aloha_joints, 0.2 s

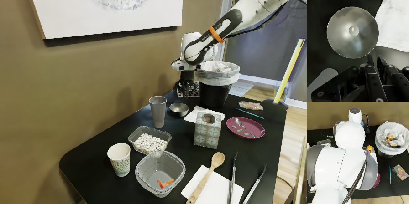R joints -25 37 17 -99 -13 136 -113, 662 -109 157, 2 2 -100, -94 -34 -3, 13. Camera 214 600 562, 63 -62 -47, -72 -70 -4
[-0.432, 0.653, 0.295, -1.737, -0.229, 2.369, -1.967, 0.15]

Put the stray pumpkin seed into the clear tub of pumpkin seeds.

[-0.399, 0.876, 0.294, -1.517, -0.290, 2.370, -2.114, 0.16]
